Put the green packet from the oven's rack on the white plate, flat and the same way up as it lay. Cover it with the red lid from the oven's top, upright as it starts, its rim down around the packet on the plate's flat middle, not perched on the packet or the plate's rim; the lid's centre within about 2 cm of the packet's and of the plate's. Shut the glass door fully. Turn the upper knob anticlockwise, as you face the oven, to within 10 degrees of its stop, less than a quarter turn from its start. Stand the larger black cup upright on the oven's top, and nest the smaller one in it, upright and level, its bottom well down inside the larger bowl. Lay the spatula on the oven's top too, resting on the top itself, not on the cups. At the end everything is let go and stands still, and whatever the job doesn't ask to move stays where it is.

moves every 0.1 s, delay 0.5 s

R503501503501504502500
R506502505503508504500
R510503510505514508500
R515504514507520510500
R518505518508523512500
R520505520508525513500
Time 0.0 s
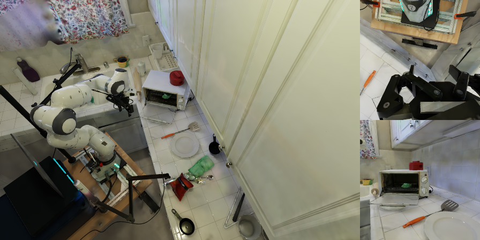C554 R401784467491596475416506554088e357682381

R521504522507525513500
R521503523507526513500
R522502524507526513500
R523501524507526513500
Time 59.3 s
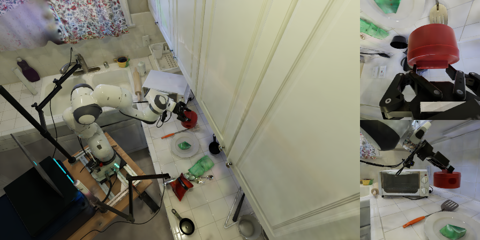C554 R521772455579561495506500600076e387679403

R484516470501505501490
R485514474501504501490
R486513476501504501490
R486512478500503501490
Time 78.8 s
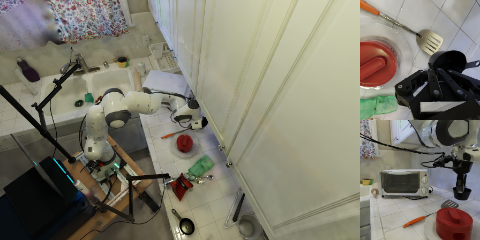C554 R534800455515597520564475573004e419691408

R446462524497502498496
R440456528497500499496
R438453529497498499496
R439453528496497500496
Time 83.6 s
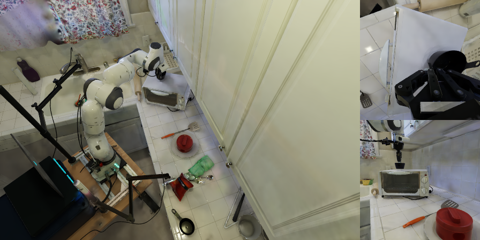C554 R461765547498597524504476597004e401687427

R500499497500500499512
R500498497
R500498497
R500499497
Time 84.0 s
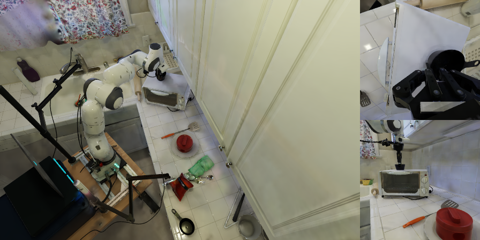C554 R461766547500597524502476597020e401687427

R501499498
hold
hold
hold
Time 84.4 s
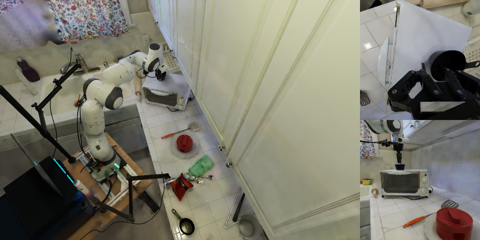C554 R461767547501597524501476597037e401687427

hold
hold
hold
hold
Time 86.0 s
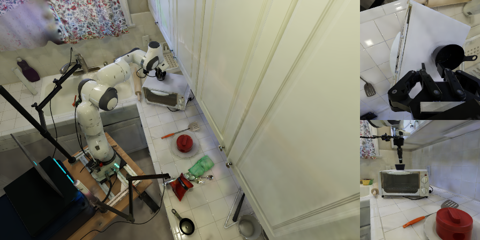C554 R464759538503597524497476597038e396684422

R498513454497494500500
R498510462498495500500
R499511462498495500500
R500512461498495500500
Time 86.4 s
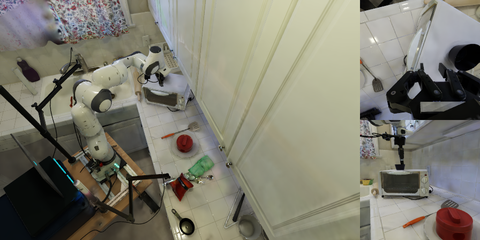C554 R466762525502598520492480598044e391681418

R502514457498494500500
R501511466498495500500
R502512466498495500500
R502513465498495500500
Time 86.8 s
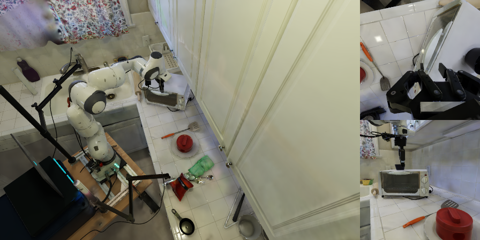C554 R467766513501599516488484598044e386680414

R503516461498494500500
R503513468499495500500
R503514467499495499500
R503516466499494499500
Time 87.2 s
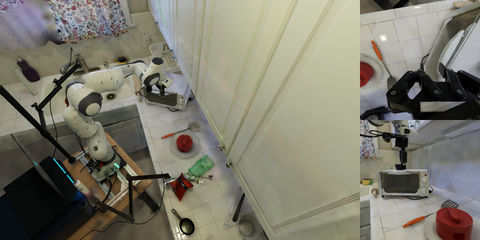C554 R469770501500599513484488598044e383679411

R504518462498494499500
R503515469498495499500
R504515467498495499500
R505516466498494499500
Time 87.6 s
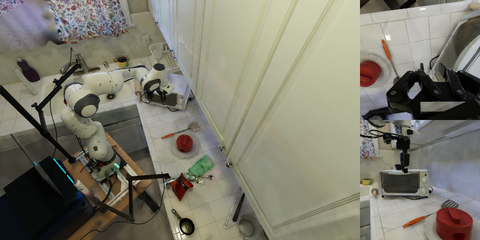C554 R470774490500600510480490598044e380679409

R507519461497493499500
R506516467497494499500
R507517466497494498500
R507518465497494498500
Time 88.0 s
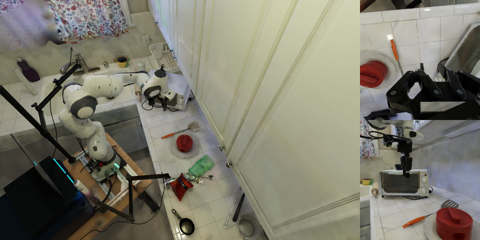C554 R472780480499600508476492597044e379678407

R507519462496493498500
R506515468497494498500
R506513471497495499500
R505511475498495499500
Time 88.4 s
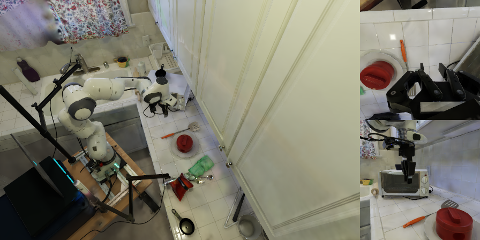C554 R473785469498600506472494596044e378678406

R505510477498495498500
R505509480498495498500
R504507483498496498500
R503504489498497499500
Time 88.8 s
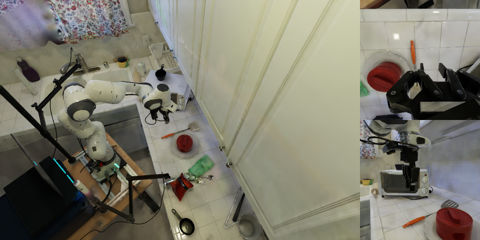C554 R475791459499600503468496595044e378678405

R504503491498497499500
R504502491498497499500
R505503491498497499500
R505504490499497499500
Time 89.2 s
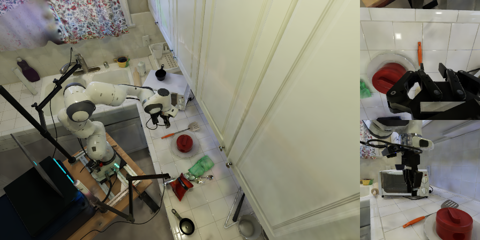C554 R476795452499600502465497594044e379678405

R505504490499497499500
R505503492499497499500
R504502495499497499500
R504500497499498499500
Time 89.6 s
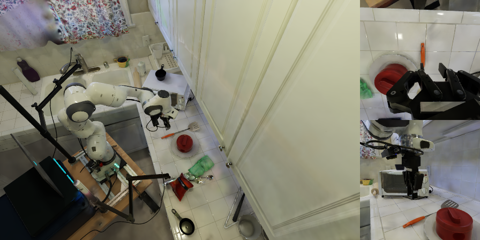C554 R476796450499600501464498593044e379678404

R504500499
R504500499
R504500499
R503500499
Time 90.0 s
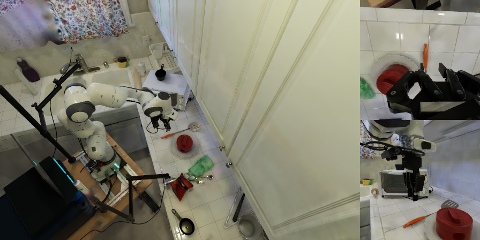C554 R477797447499600501463499593044e379678404

R503500499
R502500500
hold
hold
hold
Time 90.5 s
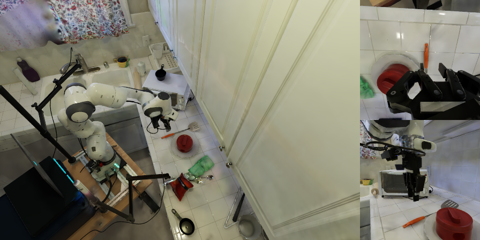C554 R477797447500600501463499593044e379678404

R501514501
R502527502
R501542502500499500500
R500551502
R499549502
R498547503
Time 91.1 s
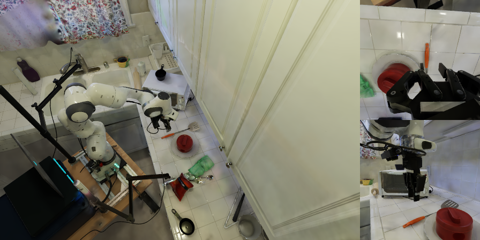C554 R478797447500600500462500592044e380678404

R499545503
R499539503
R498535503
R498523502
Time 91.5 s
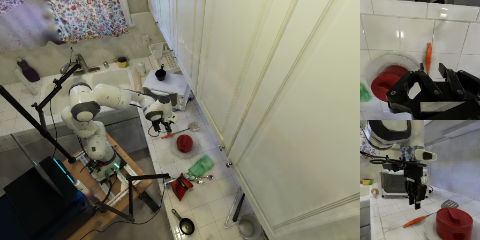C554 R478808447501600500461500592044e385679406

R499513502
R499505501
hold
R499500501499502500460
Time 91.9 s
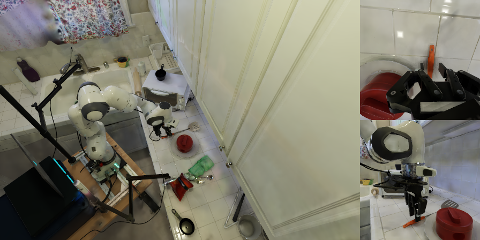C554 R478820447500600500460500591044e394681408

R499500501499502500460
R499500501499502500460
R498501502500502500469
R497501502500502501479
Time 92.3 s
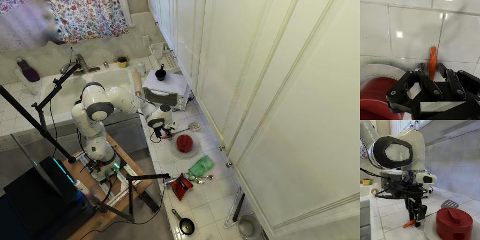C554 R478825447500600501459499591044e398682410

R497502502500501501484
R497502502500501501484
R497502502500500501484
R497502501
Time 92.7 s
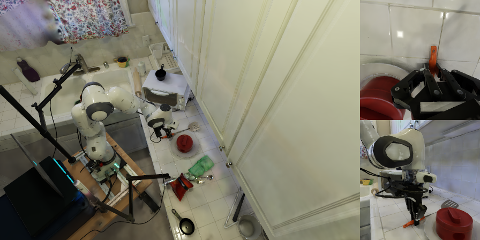C554 R479824447501600500460500591019e398682410

R497502501
R497502501
R497502501
R497489501
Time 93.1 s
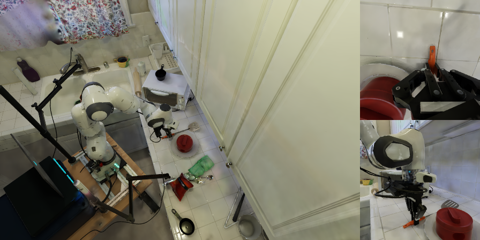C554 R479824447501600500461500592017e398682410

R497477501
R498469500
R500462500
R502466500
R503473500
R502481500
R502486500
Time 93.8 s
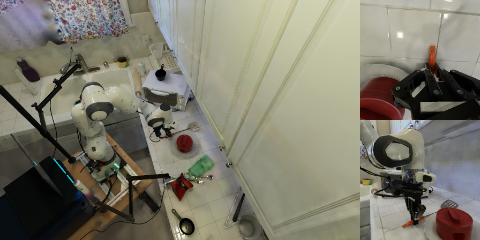C554 R478824448500600500460500592017e397681409

R502488500
R502488500
R502489500
R502491499
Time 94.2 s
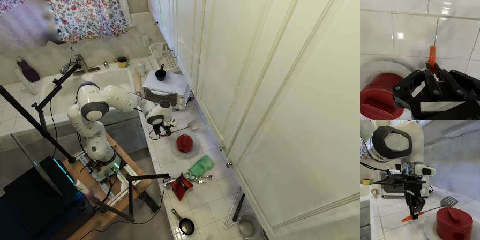C554 R477818448500600499461501592017e393680408

R502494499
R501498498
R501501498
R501502498
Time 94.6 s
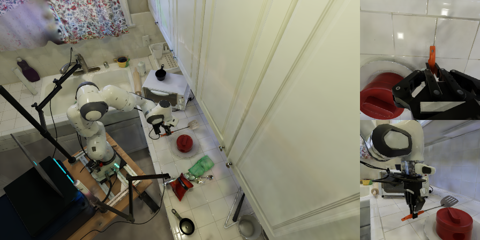C554 R477816448499600499461500592017e392680408

R501503499
R501502499
R500502500
R500502500
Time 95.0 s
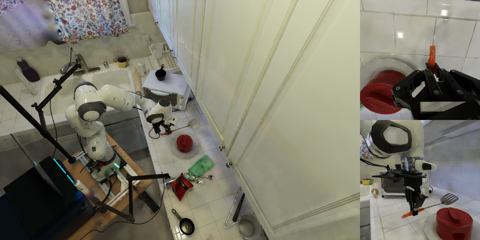C554 R478814448500600500461500592017e390680407

R500502500
R500502500
R500502500
hold
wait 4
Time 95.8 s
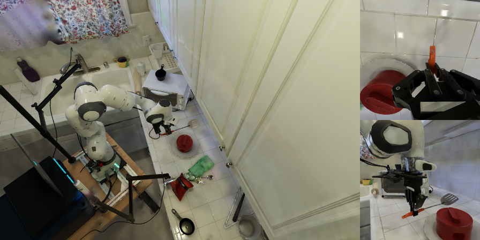C554 R478814447500600500460500592017e390680407

R497491509500502499490
R493483517500504499490
R486469530500507500490
R479457541500510500490
R473447548500512500490
R470442551499514499490
R468441550499514499490
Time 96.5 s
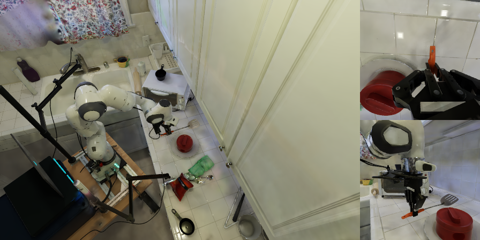C554 R478814448500600500460500592017e390680408

R468443548499515499490
R468445547499515499490
R469446547499515500490
R469448549499514500490
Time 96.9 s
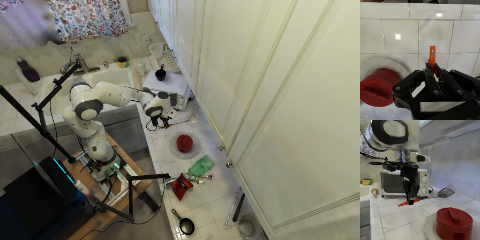C554 R473805459499600501467499595017e385679407

R470450551499514500490
R474458548499512500490
R477465544499511500490
R480471541499510500490
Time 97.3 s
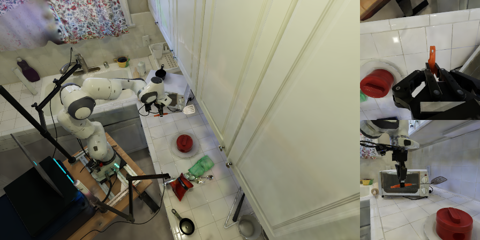C554 R465788474500600501479499598017e376678406

R487482529498508501490
R488486532498507501490
R490489536498507501490
R489488543498507501490
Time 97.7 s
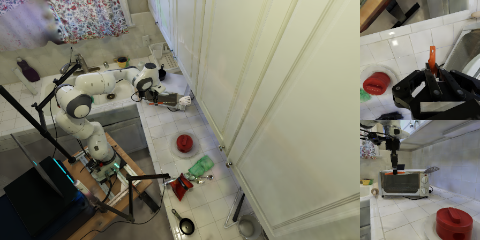C554 R456774489500600501489499599017e372678406

R492491534498505501490
R493492536497505500490
R494494538497506500490
R492493544497506499490
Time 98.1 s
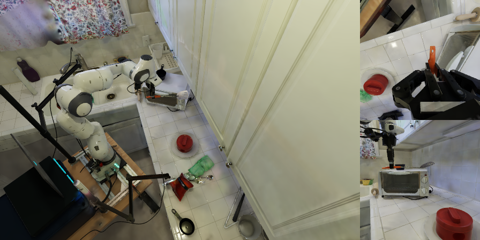C554 R451768499500600502495498600017e373678408

R494495535497505499490
R494498537497505499490
R495500538497506499490
R495501540497507499490
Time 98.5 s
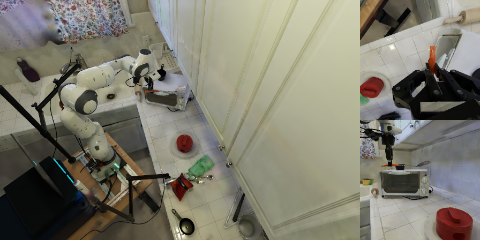C554 R448765509499600503498497600017e377679411

R496502534498506500490
R498508526498505500490
R500513518498504500490
R500515513497504499490
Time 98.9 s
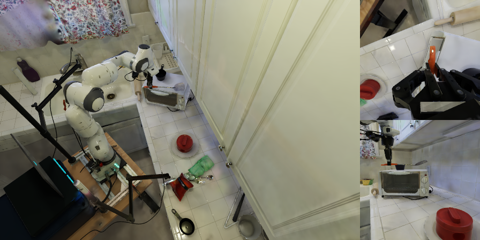C554 R445764520499600502501498600017e383680416

R500514512498503498490
R499511511498503498490
R500509510499503497490
R501508508500503497490
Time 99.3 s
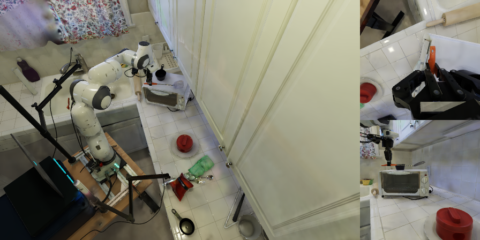C554 R444765528499600502505498600017e389682421

R501508508500502497490
R501509507500502497490
R501510506500502497490
R501508505500502496490
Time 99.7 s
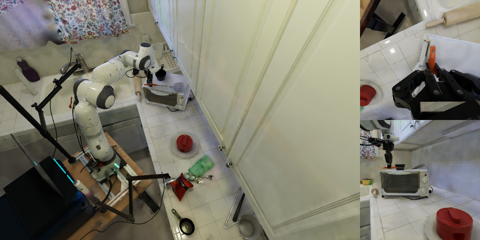C554 R443770530497600500506500600017e392683423

R500506505500502497490
R499506504500502497490
R499505504500502497490
R499505504500502497528
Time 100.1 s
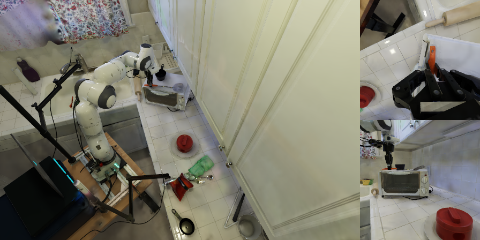C554 R443772531497600500506501600017e393683424

R499505504500502497528
R499505503500502497527
R499503501500501498518
R500502499500501499509
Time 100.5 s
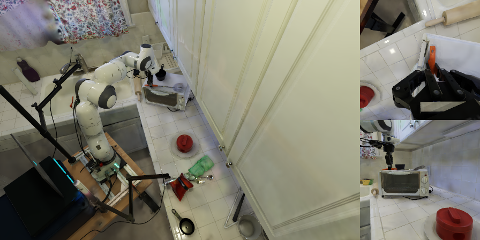C554 R444772531497600500506500600017e393684424

hold
R501499498
R501499498
R501499498
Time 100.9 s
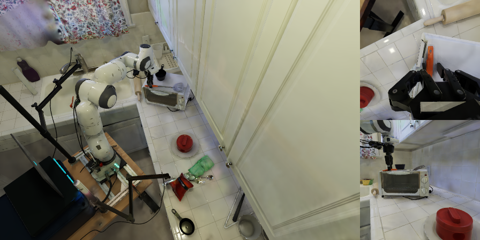C554 R444773532499600500507500600039e394684424

R501499498
R501499498
R501499498
R501499498
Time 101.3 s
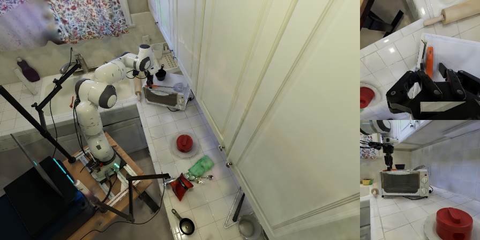C554 R443774532500600500508500600044e393684424

R500499499
R500499499
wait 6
R500486500
R500473500
R507467489500501501500
R513465477499503503500
R516470472499504504500
R519479466499503505500
R520488464499502505500
R520495460499502505500
R513499468499501505500
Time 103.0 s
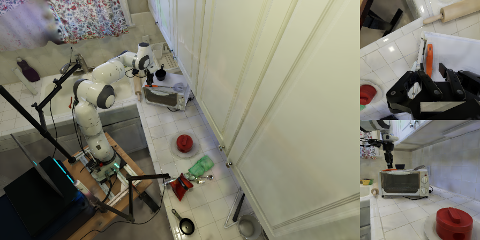C554 R445768531502600501510499600044e392683423

R512501467499501505509
R512502465499501504509
R515502460499502504506
R511501468499501504500
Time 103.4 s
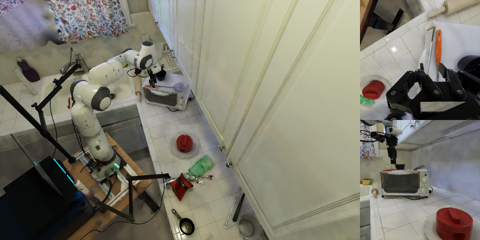C554 R453762521501600501515499599044e389681419

R511501467499501504500
R512502466499501504500
R514503462500501504500
R510502469500500504500
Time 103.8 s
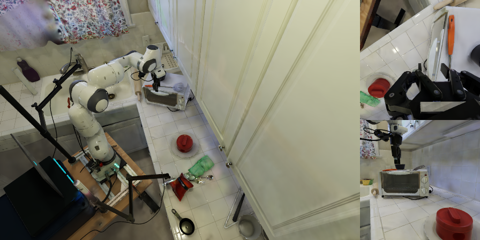C554 R460763512499600500519500598054e388680416

R511502468500500504500
R512503467500500503500
R515504463500501503500
R511503471501501503500
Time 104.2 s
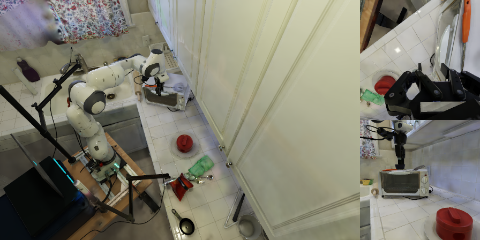C554 R466764501498600499522501598054e386680414

R512503470501501503500
R513503469502501503500
R516504465
R512503473
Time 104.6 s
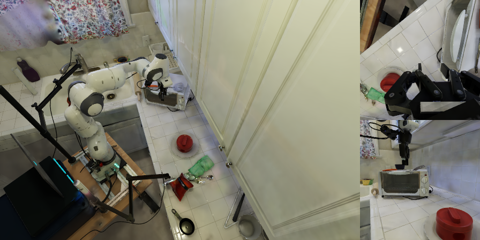C554 R472765491497600498525502597054e385679412

R513504472502500502500
R514505471502501501500
R517506466
R514504473502501501500
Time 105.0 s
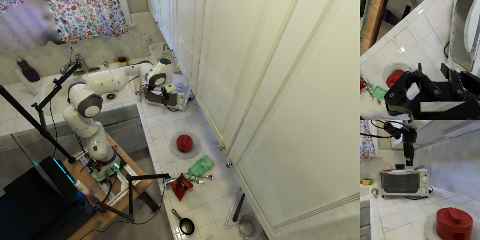C554 R478766480496600498528503596054e385679410

R515504472
R516505471502501500500
R519506466
R515505473501500500500
